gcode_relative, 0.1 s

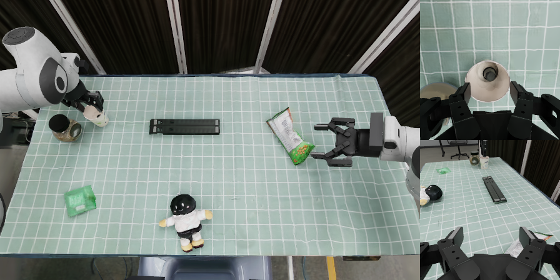R 506 -318 182, 21 85 -47, 97 -24 0, 80. L 640 414 108, 0 -1 -100, 2 -100 1, 56. Camera 239 -25 839, 37 2 -93, 3 -100 -1

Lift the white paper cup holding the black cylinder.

T1 G91 G1 X0.0 Y0.0 Z0.0 A0.0 B0.0 C0.0 S80.0
T2 G91 G1 X0.0 Y0.0 Z-0.4 A0.0 B0.0 C0.0 S85.0
